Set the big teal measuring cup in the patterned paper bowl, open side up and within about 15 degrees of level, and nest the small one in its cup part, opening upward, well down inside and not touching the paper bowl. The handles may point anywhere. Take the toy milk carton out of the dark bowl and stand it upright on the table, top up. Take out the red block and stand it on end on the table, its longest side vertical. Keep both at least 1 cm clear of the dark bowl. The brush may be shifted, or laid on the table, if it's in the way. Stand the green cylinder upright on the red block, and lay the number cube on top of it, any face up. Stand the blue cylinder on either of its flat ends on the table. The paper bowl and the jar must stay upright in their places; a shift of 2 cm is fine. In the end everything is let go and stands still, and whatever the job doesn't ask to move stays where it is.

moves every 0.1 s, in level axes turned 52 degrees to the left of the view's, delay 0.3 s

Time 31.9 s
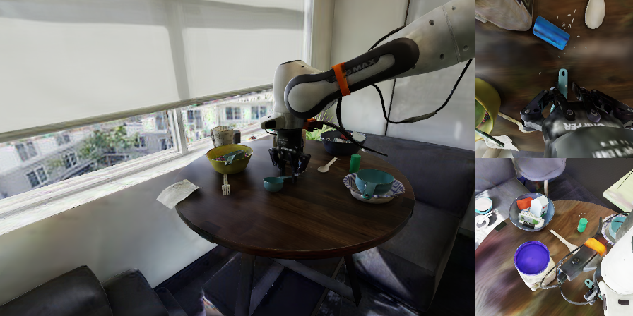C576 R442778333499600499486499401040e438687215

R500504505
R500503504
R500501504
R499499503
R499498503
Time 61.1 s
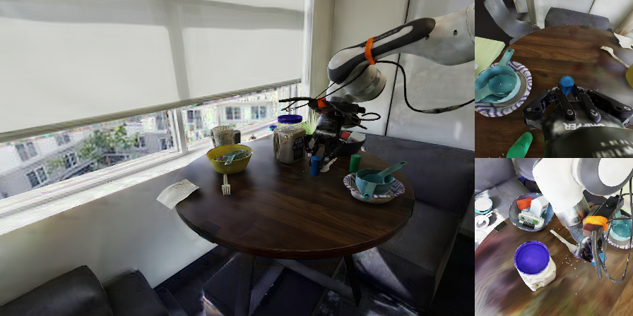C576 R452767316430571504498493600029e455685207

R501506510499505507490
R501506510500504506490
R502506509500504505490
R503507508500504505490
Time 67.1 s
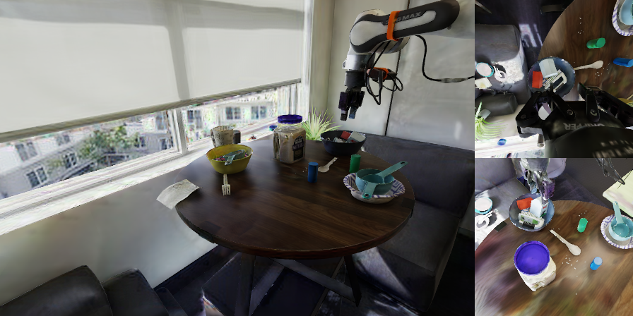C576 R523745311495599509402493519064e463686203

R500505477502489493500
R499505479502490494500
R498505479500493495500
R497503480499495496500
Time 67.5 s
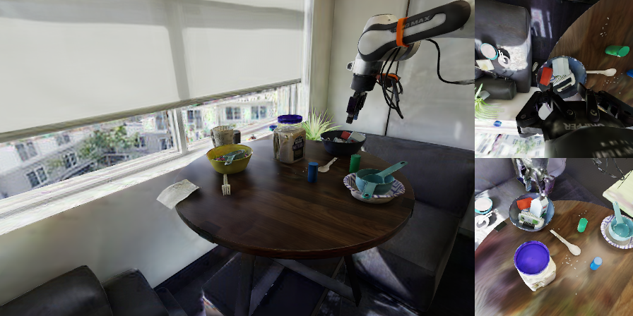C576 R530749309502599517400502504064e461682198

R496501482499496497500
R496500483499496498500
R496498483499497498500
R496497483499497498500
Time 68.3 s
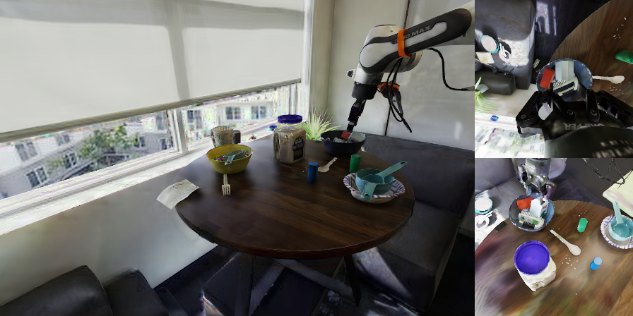C576 R531755309505598519400506498064e460681196

R496491483498498499500
R496490483498498499500
R496490483498498499500
R496491484
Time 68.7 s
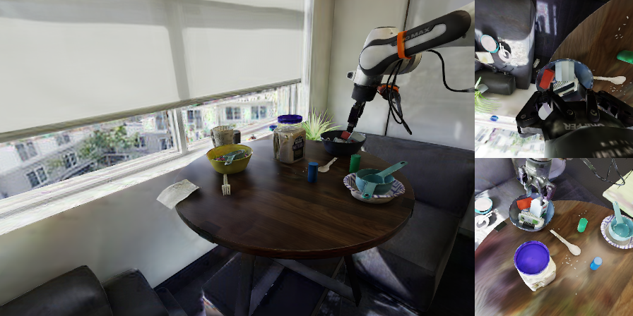C576 R530756309505598519400506498064e460680196

R496492486
R496496490
R497499495
hold
R501503502
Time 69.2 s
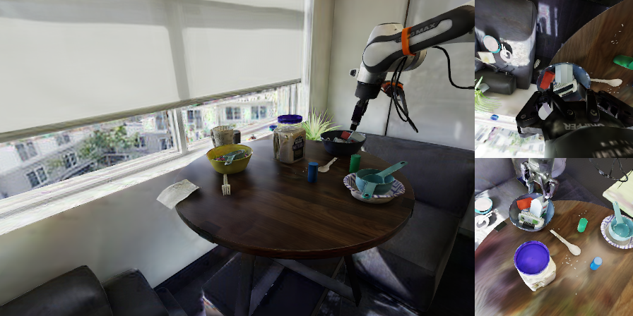C576 R530754305506598519400507496064e458679194

R502502503
R502501503
R502501504
R502501504
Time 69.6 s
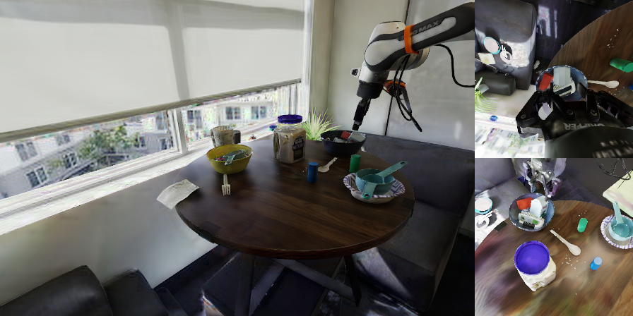C576 R529754304506598518400507496064e457678193

R502501504
R502500504
R502500504
R502499504
R502499503
R501499503
R501499502
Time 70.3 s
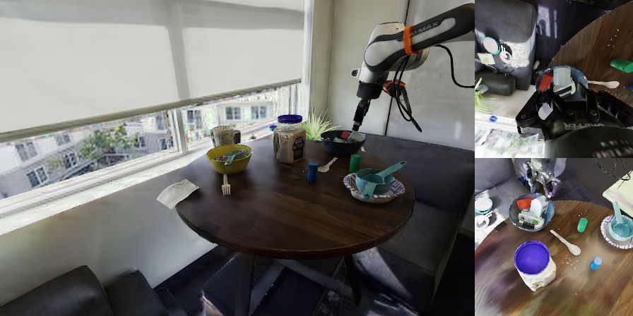C576 R529754304506598517400507496064e457678193

hold
hold
hold
hold
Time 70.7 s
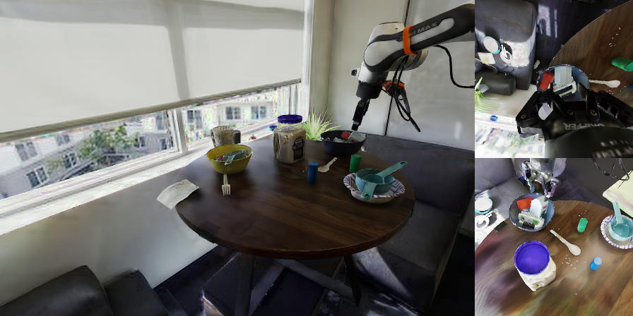C576 R530754305506598518400507496064e458678194

hold
R499502499
R499504500
R499509500
R499513501
R500517502501500499500
R501519503
R501515502
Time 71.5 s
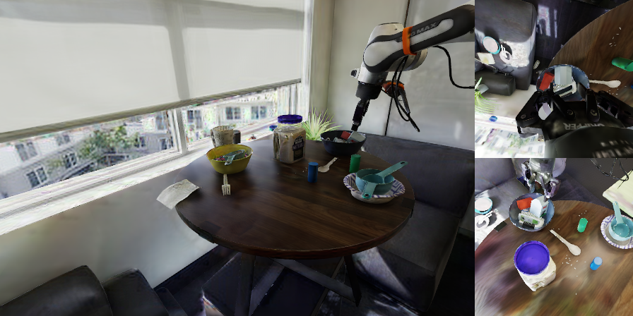C576 R530755305506598517400506496064e458679194

R501514502
R501513502
R501512502
R501512502
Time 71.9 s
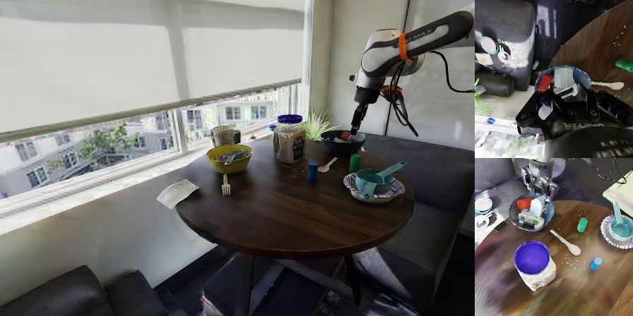C576 R530759305505598517400506496064e459680195

R501513502
R501512501
R500511501
R500509500
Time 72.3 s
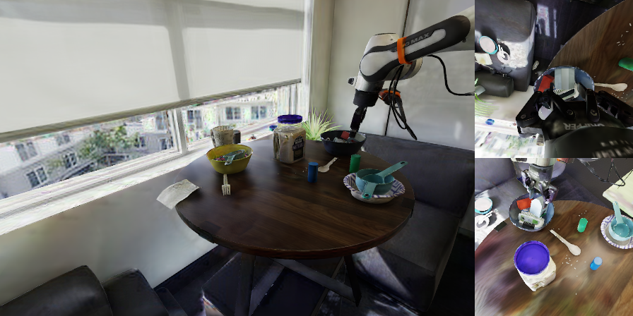C576 R530762306505598517400506495064e460681196

R500506500
R500504500
R500503499
R500503499
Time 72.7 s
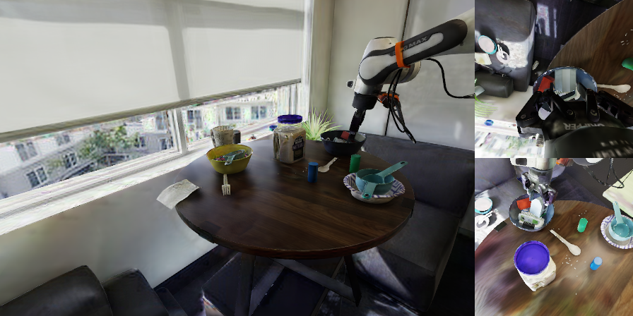C576 R530764307505598517400506495064e460681197

R500503499
R500503498
R499501497
R499499496
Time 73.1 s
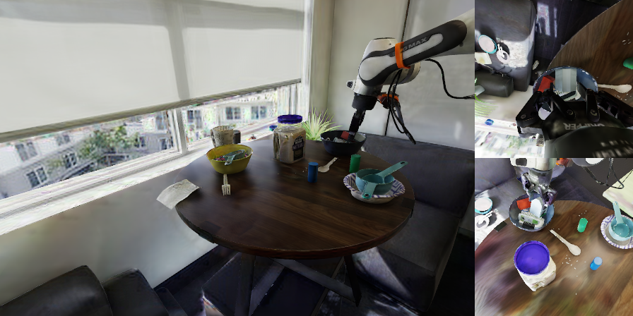C576 R531765307505598518400506495064e460681197

R498498496
R498498497
R499498498
R499498500
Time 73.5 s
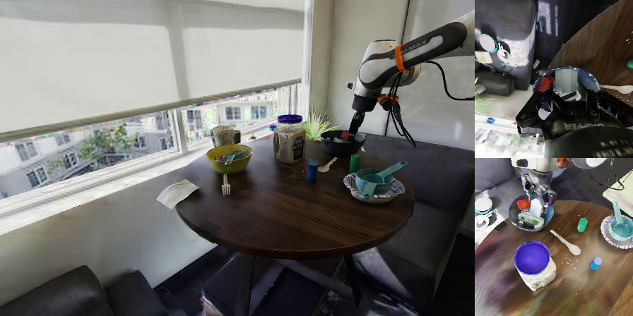C576 R531766307506598519400507495064e460681196

hold
hold
hold
hold
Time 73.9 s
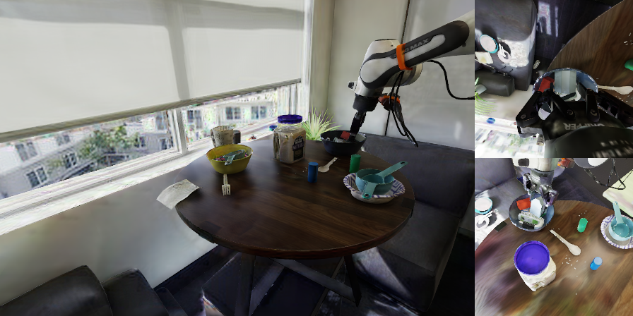C576 R530765306507598518400508495064e460680196

hold
R501500500500500500460
R501500500500500500460
R501500500500500500460
R500501501499500500460
R500501501499500500460
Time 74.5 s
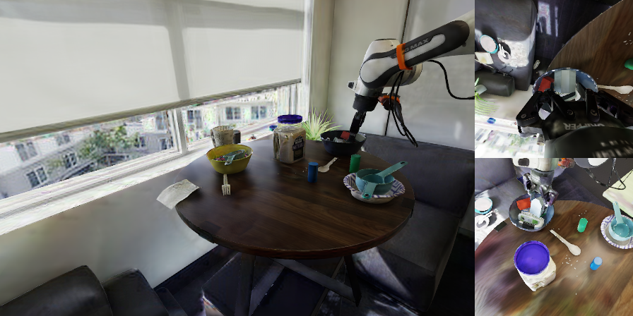C576 R530765306507598519400508496057e459680196

R500501501499500500460
hold
hold
hold
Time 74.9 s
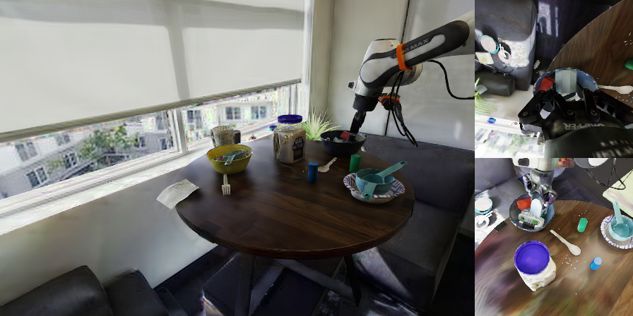C576 R530765306507598518400508496052e459680196

hold
R500497501
R500494501
R500485500
R500476500
R498460498497498500490
R495448495495497499490
R487439486492495498490
R480436479489493497490
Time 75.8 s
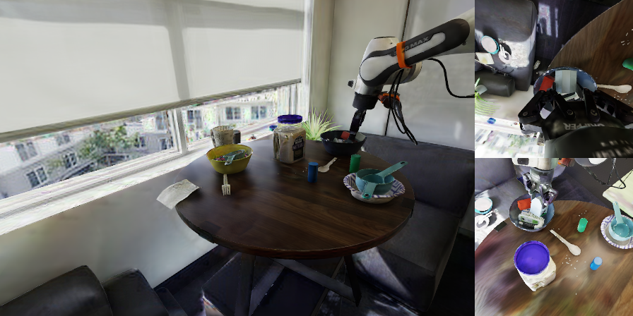C576 R530763306507598517400508496052e459680196

R472451471488492497490
R468467467487492497490
R470483469489492498490
R471501468489492498490
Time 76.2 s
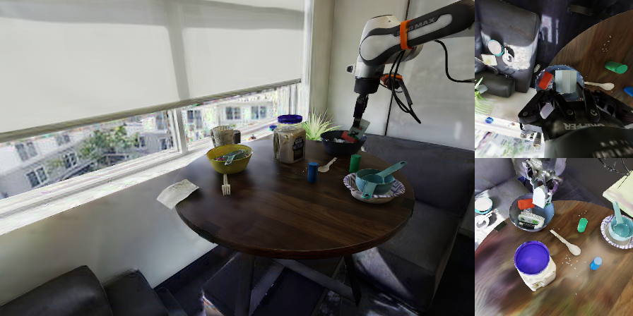C576 R526748303508599509401509491052e457679195

R470514466490492498490
R468522463489492498490
R474518469492493499490
R474519469492493499490
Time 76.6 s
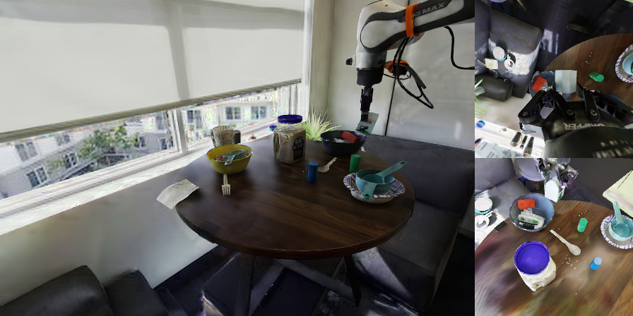C576 R518742295510599497402510484052e452676192

R474521468492493498490
R473524467492492498490
R475521472493493498490
R477518475494493498490
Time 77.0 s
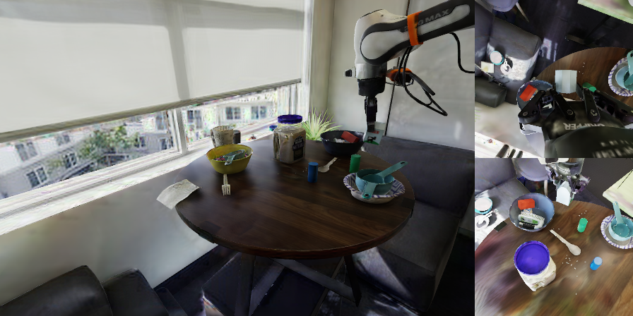C576 R511749288512599488403509479052e448674189

R481515479496494498490
R484512481497495498490
R486510484498496498490
R489508487499496498490
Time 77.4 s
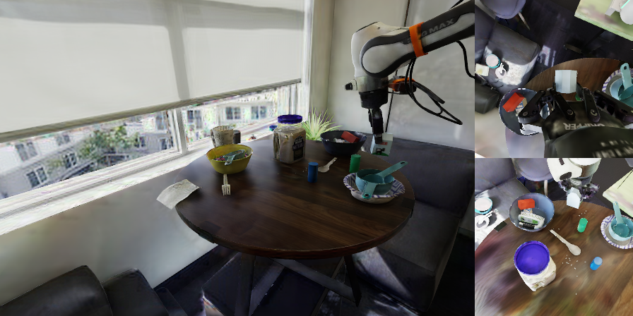C576 R504757281513597479404507473052e445672187

R490506490500497498490
R491505492500497498490
R492504493501497498490
R492504493501497498490
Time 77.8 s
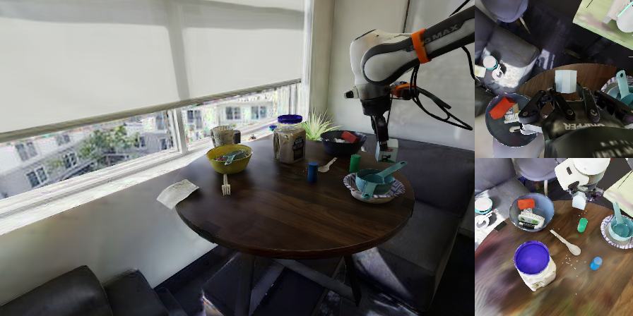C576 R501761277515596475405507469052e444671186

R492504493501498498490
R493502494
R495500496
R496499498
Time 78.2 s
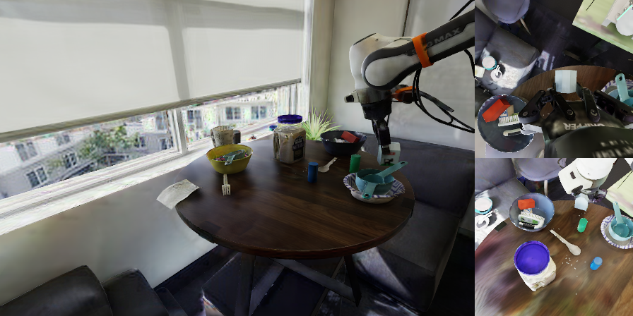C576 R499763275516595473406506468052e443671185

R497498499502498499490
R497498499502498499490
R498498499
R499498498
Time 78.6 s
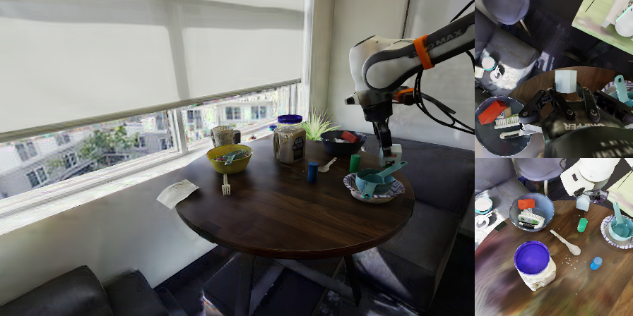C576 R498764274516595473406507467052e442671184

R500499498
R502500498
R502501500
R502501501
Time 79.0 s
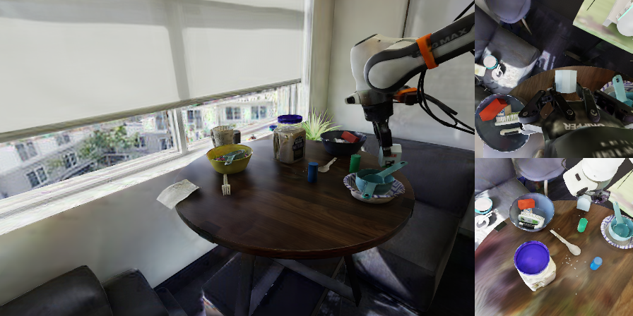C576 R497763274517595474406508466052e441670183

hold
hold
hold
hold
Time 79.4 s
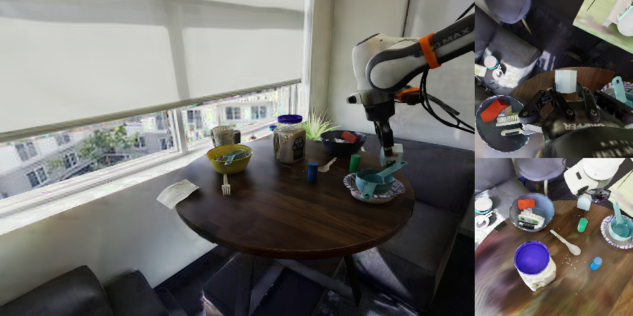C576 R498763273518595475406509467052e441670182

hold
hold
hold
hold
hold
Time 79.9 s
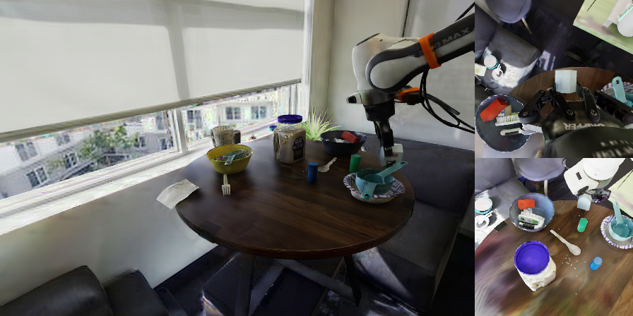C576 R497763273518595475406508466052e441670182

hold
hold
R501499502
hold
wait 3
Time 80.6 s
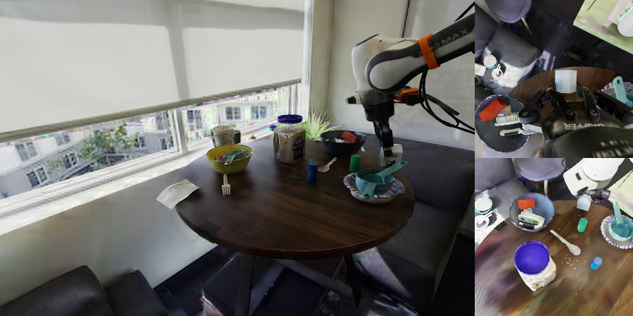C576 R498763274517595475406508466052e441670183

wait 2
R499505498
R499509498
R499510498
R499511498
R499512498
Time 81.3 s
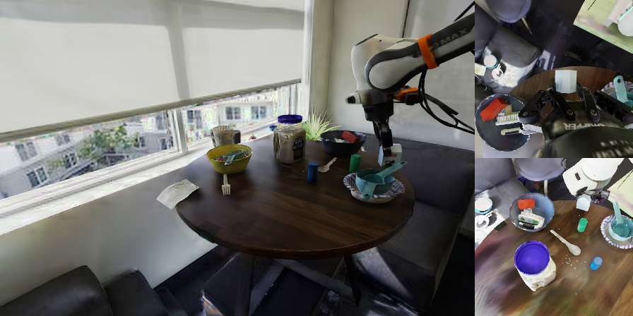C576 R498763274517595475406508466052e441670183

R499512498501500498490
R499513498
R499511497
R499510497
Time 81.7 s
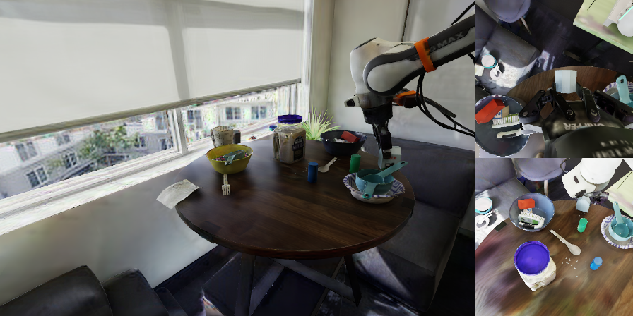C576 R498766274517595474406507466052e442671184

R499508497
R499506497
R499505497
R499504497
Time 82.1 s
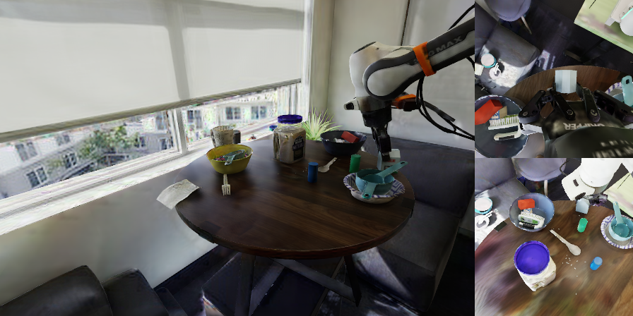C576 R498768274517595474407507465052e442671184

R499504497
R499503496
R498502496
R498502496
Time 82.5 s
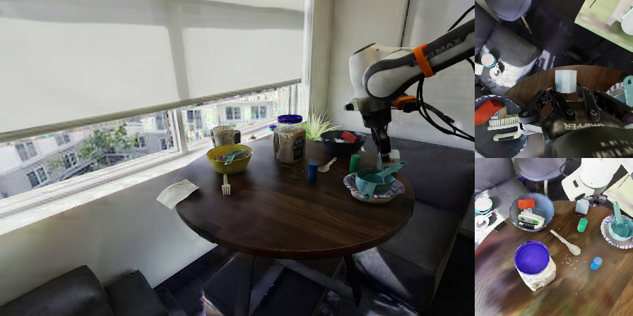C576 R498769274517595474407508465052e442671185

R498502496
R498502497
R498502497
R499502497
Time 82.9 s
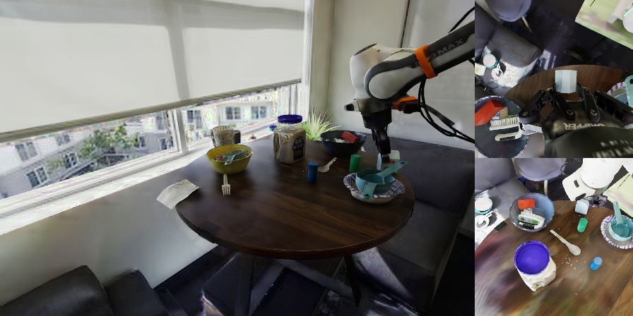C576 R498769274519595475406509466052e442671184

R499502498
R499502498
R499501499499500501522
R500500500499500501522
R500495501499500501522
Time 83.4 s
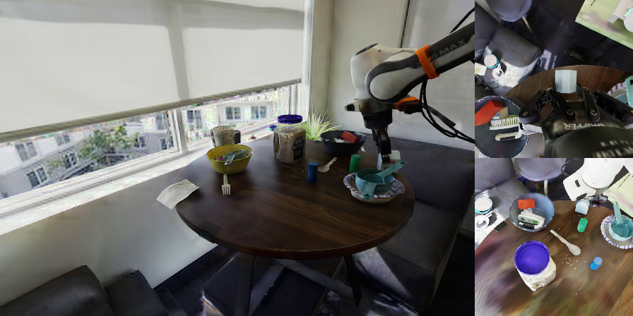C576 R498769274519595475407510466052e442670184

R500489503500500501515
R504472509502496501506
R507457512504492501500
R515441519507485502500
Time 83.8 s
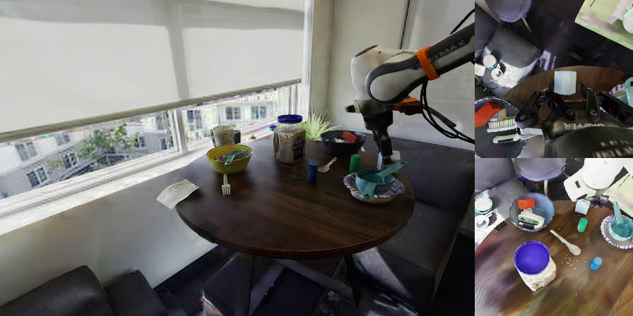C576 R498770273519595475407509466070e442670183

R522432524508480503500
R532435530510476505500
R540443536510474506500
R544461539510475506500
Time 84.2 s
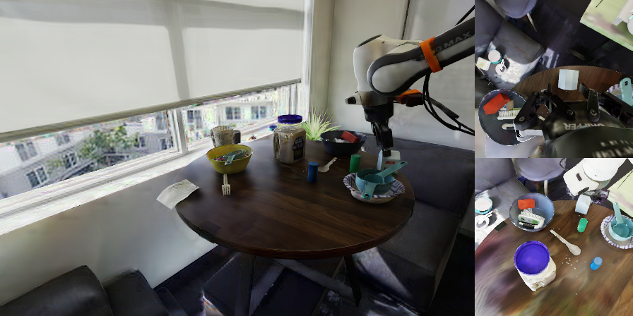C576 R500762276522596480410512459073e441670182

R545476542510477505500
R542488543509479505500
R542497545508480505500
R542502546508480505500
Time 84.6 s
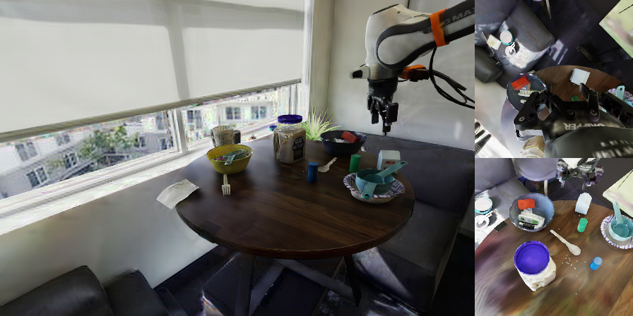C576 R510746282522597494421515440073e441669180

R543503547509480504500
R543506546509480504500
R543507545510479504500
R539507542509481504500
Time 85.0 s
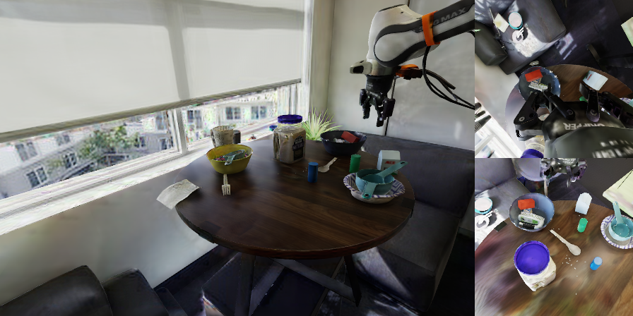C576 R521746291520598505433517428073e447672184

R534509538508483504500
R528509534507486503500
R522508532507488503500
R516505528506490502500
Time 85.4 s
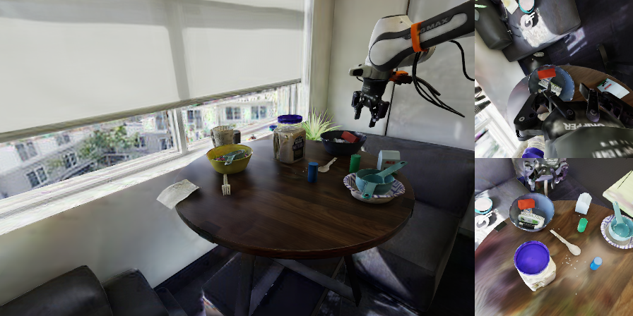C576 R532750299516598515446521419073e454676190

R512503524505492502500
R509502521504494502500
R507502519504495502500
R507502518504496502500
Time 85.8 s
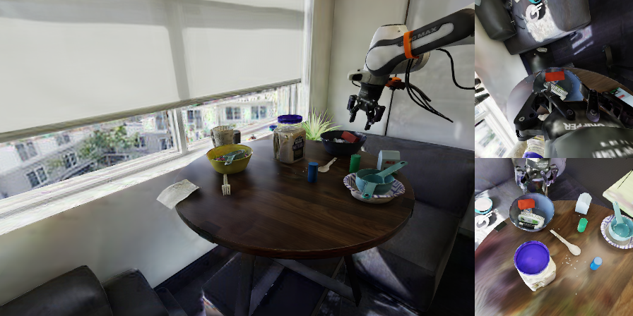C576 R537755304513597519453523415073e459679194

R507502517504496502500
R507502516504497502500
R507502516504497502500
R506500515504497502500
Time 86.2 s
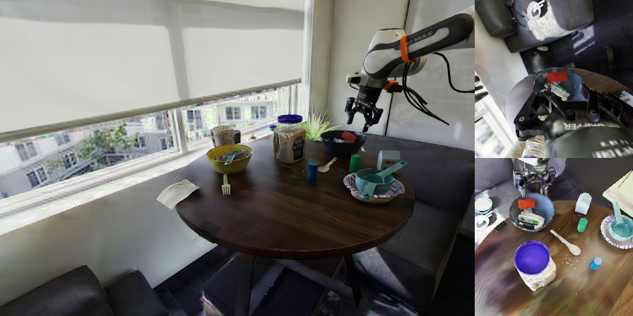C576 R538757306512597520455523414073e460680195

R505498514503497502500
R505496513503497501500
R505494513503497501500
R505494513503497501500
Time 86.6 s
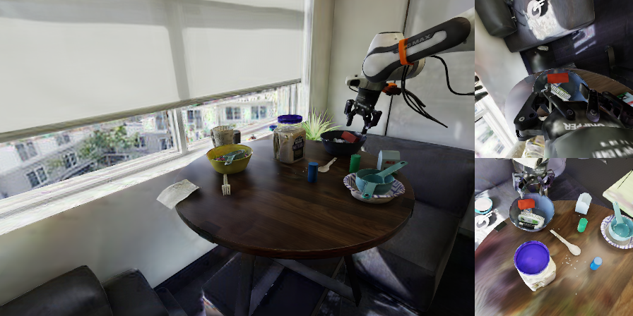C576 R538760306512597520455524414073e461681196

R505494513503497501500
R505495511503498501500
R504496508
R503498505
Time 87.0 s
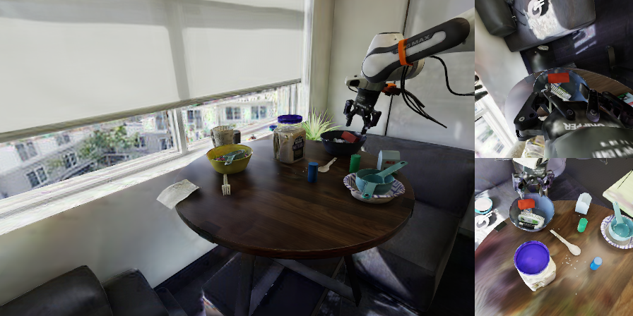C576 R538759307512597521456524414073e461681196

R501499502
hold
R498500499
R498500498
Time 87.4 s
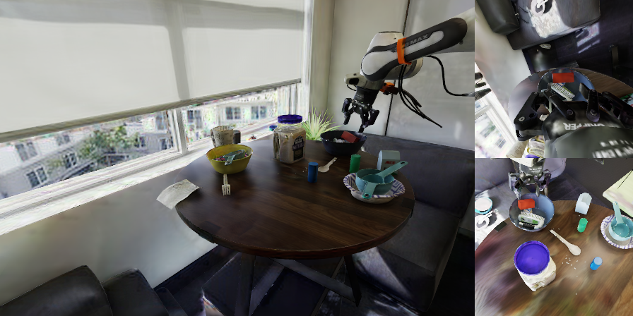C576 R540758310511597524457526414073e463683197

R498500498
R498500497
R498500497
R498500497
R498500497
R498500497
R499499498
R499499498
R499499498
R499499498
R499499498
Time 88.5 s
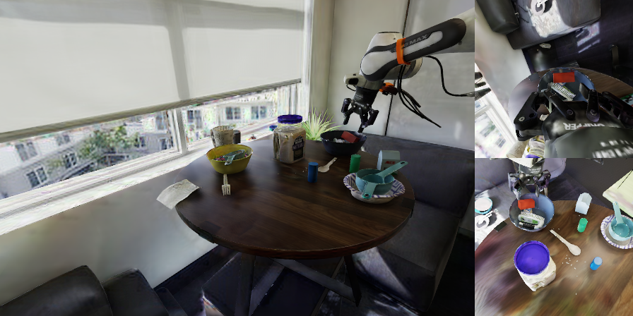C576 R540759310510597524457526413073e463683197

R499499498
R499501499
R499503499
R500508500
R500513501501501500500
R501517503
R502519505
R504516507
R505516509503501499500
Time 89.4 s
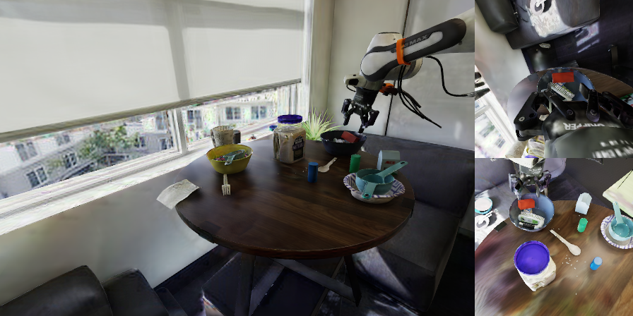C576 R539760309510597523457525413073e463683197

R506515510503501499500
R506515510503501499500
R506515510
R507515510
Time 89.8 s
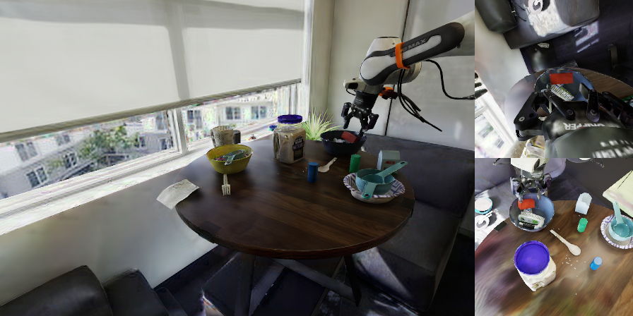C576 R539763309509597523457524413073e463683198

R506514510
R506513509
R506512509
R505509508
